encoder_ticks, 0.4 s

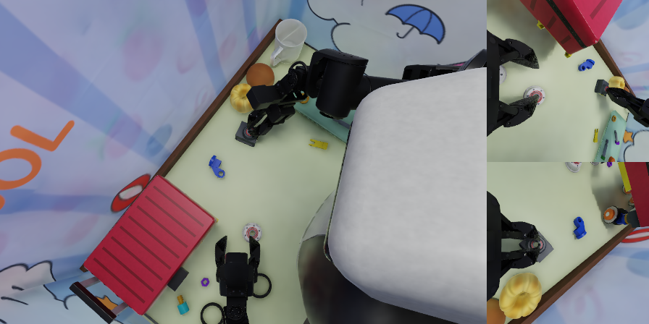R joints 9 -35 19 -132 16 62 54, 336 -151 56, 27 45 -85, 86 -51 1, 13. L joints 54 50 -4 -148 10 40 -14, 184 133 67, 37 -53 -76, -83 -56 0, 59. Camera 200 85 871, 12 -17 -98, -82 -58 0
2149,1652,2260,541,2234,2752,2660,13,2659,2622,2003,359,2159,2498,1889,59

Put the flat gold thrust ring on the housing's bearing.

2238,1648,2155,469,2224,2787,2664,51,2659,2622,2003,359,2159,2498,1889,60
